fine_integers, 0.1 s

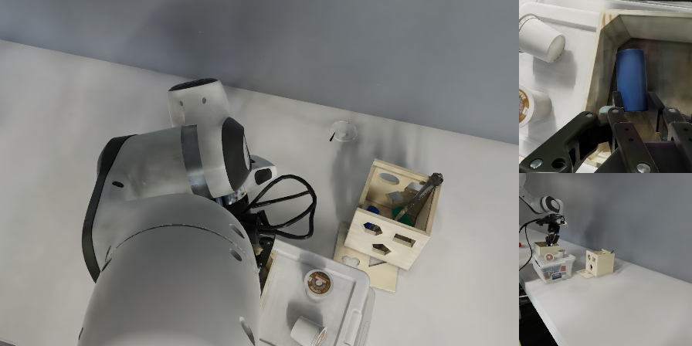R 394 102 155, -38 -30 -87, -18 95 -25, 28. Camera 146 -2 869, 53 16 -83, 28 -96 -1
39384,10249,15468,1803,-26874,4008,2801

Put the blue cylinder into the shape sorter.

40492,10964,21689,675,-26922,3834,35
